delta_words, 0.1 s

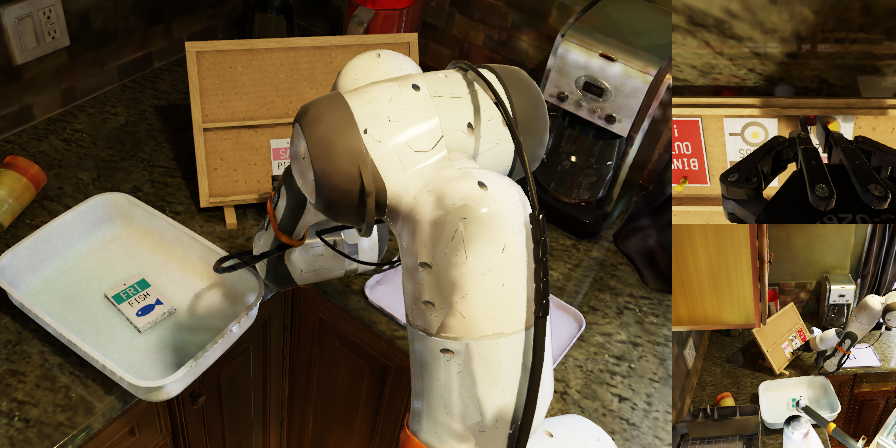R 3 776 934, -16 65 74, -98 0 -22, 13. Camera 837, 5 68 73, 100 -8 0

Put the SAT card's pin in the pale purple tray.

R right 0 tipaway 0 close 13
